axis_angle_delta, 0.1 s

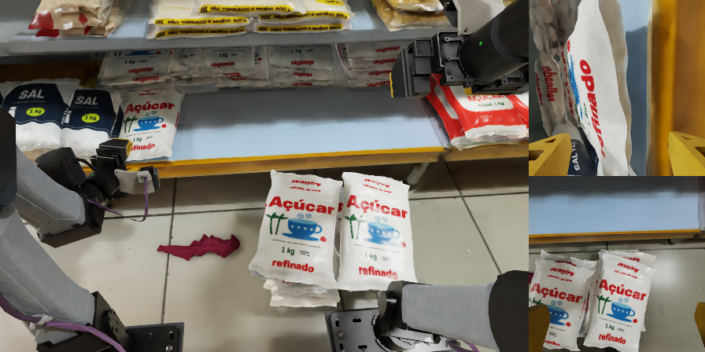R 272 -273 309, 46 1 -89, -1 -100 -2, 92. L 389 261 29, 87 -28 -40, -42 1 -91, 59. Camera -49 -7 603, 54 -4 -84, -7 -100 1

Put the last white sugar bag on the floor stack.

right position: 0.0 0.0 0.0; rotation: 0.22 0.90 -0.38 0.1; gripper: 9.3
left position: 0.7 0.1 0.0; rotation: 0.07 0.61 0.79 0.8; gripper: 5.7
